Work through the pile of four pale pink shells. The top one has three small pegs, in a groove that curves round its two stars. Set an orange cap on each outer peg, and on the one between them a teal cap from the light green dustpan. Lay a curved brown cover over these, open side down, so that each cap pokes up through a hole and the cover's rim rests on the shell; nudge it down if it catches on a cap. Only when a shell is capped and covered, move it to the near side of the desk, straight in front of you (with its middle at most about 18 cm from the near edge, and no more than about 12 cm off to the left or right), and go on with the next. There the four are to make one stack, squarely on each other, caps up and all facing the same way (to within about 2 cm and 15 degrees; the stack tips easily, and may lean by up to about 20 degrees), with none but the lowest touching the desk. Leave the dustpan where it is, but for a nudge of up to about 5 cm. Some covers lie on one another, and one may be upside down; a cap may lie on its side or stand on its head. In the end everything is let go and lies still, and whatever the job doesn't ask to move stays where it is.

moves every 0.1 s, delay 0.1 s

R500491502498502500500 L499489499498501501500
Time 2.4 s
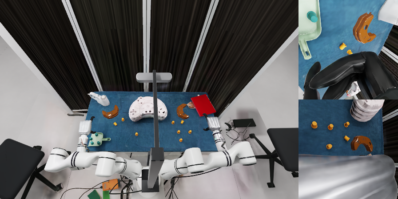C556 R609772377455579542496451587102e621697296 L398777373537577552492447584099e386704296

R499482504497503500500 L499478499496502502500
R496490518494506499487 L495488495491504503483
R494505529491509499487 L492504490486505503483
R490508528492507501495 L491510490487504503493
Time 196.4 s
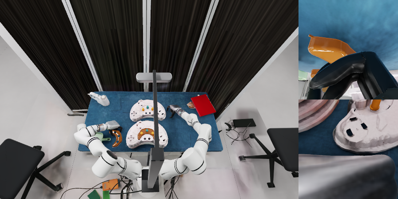C556 R550819421439576480477507597074e590732336 L436819373535582455576504565049e409720336

L500460502500495500490
L500448502500493500490
L500441501499492499490
L500442501500492500490
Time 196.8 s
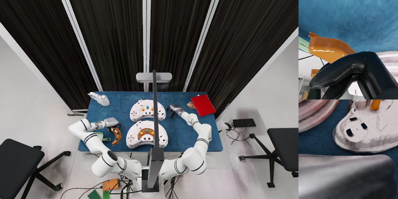C556 R550819421439576480477507597074e590732336 L436803373538582457571503570049e408703338

L505449510501488501490
L511455518502485501490e504447485
L516473525503483500490e503465488
L519487530504482500490
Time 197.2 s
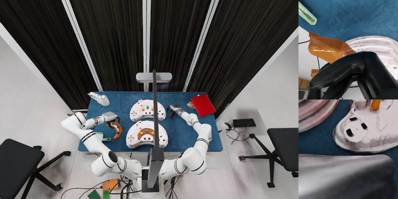C556 R550819421439576480477507597074e590732336 L439783381545584469555502584049e410682335

L515497516501489500490
L517498516501490499490
L517500526504485500490
L518499518502490499490
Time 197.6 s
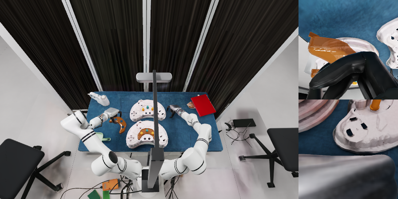C556 R550819421439576480477507597075e590732336 L444782391548586483537497593049e412679336

L520500515501490498490
L518500525503485500490
L520500517502490498490
L522500517502491499490
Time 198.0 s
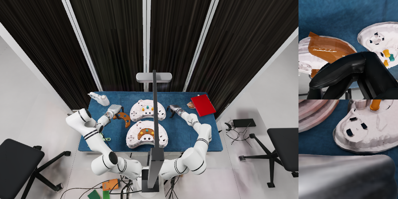C556 R550819421439576480477507597075e590732336 L449782398550586493522495597049e417680339

L519500525502486500490
L523498519502491499490
L524500516501492499490
L525501521499489499490
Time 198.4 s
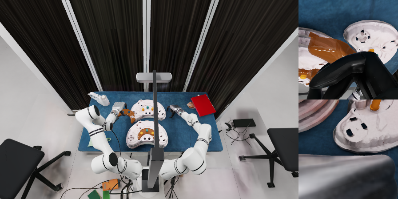C556 R550819421439576480477507597075e590732336 L455783407550586505504493600049e428681346

L533499524500490498490
L535498523499492497490
L535500521497492497490
L536499521496492497490
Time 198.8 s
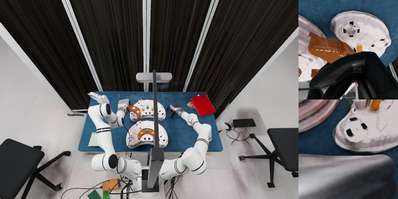C556 R550819421439576480477507597075e590732336 L465783415551585510490495599049e441682350

L525499513498496498490
L525498513498496498490
L526501516496493498490
L537498521497493497490e532507499
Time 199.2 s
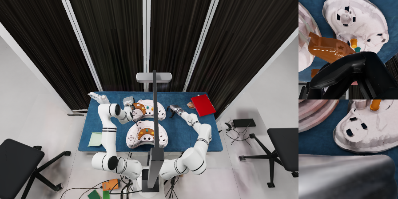C556 R550819421439576480477507597075e590732336 L477783423553584511479501598049e454682350

L524499514498496498490e518506500
L525504513498495496490
L525512515497492497490
L533514518497492497490
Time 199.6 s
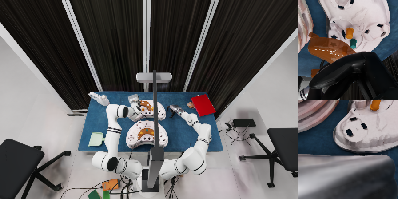C556 R550819421439576480477507597075e590732336 L485784428553584512471505596049e463686350

L523521513499494497490
L515524507500495497490
L505527501499496500490
L505520502500497499490
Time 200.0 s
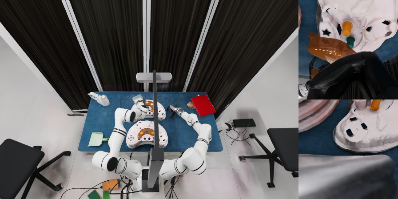C556 R550819421439576480477507597075e590732336 L492794432554583515463508593049e471698350

L503516501499498499490
L501514500
L501511500500498499490
L501509499
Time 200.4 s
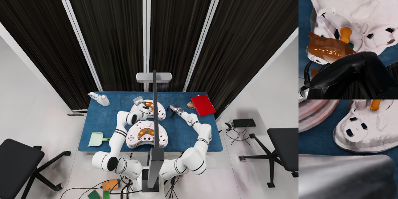C556 R550819421439576480477507597075e590732336 L493799433554583516461508592049e472705350

L501508500
L501508500
L501509499500499500490
L501508499
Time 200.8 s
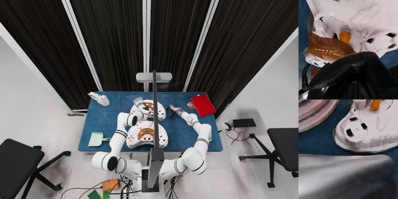C556 R550819421439576480477507597075e590732336 L493802433554582516460508591049e473708350

L500504499
hold
hold
hold
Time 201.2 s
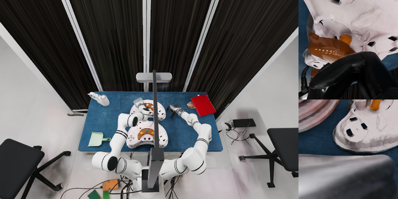C556 R550819421439576480477507597075e590732336 L493803433554583516460508591049e473711349

hold
L501503501501500500490
L502507502502500500490
L501507500
L500506500501501500490
L500506501
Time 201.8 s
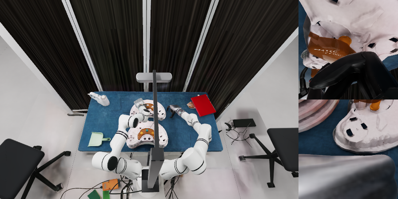C556 R550819421439576480477507597075e590732336 L494805433554582518460507591049e474713349

L500508499
L500508499
L500505500
L500502500
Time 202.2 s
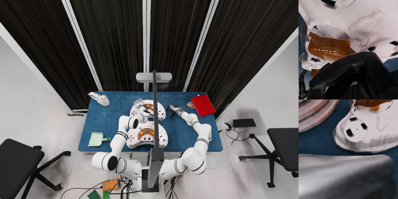C556 R550819421439576480477507597075e590732336 L494808433554582518460506592049e474715348

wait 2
L500502499
L501504498
L500504498
L500502500
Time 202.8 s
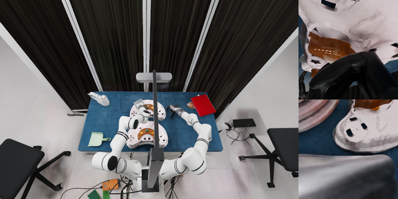C556 R550819421439576480477507597075e590732336 L494808433555582518460506592049e474716348

L500501500
L500501500
L500501499501500500518
L500501499501500500518
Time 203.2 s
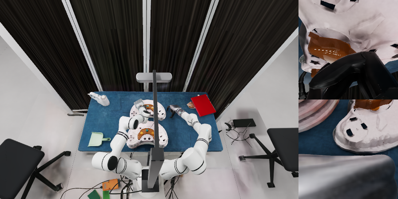C556 R550819421439576480477507597075e590732336 L494808433555581519460506591049e474716348

L500501499500501500511
L500499500500500500505
L500495501500500500506
L500491501500500500506
